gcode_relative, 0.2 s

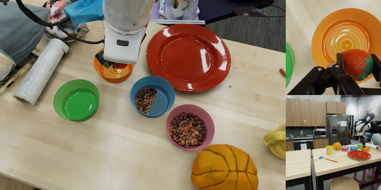R 430 -233 68, -20 -18 -96, -65 76 0, 43. Camera 779 -169 540, -45 0 -89, 0 100 0

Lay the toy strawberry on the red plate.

G91 G1 X-2.6 Y8.3 Z10.8 A0.0 B0.0 C0.0 S3.4
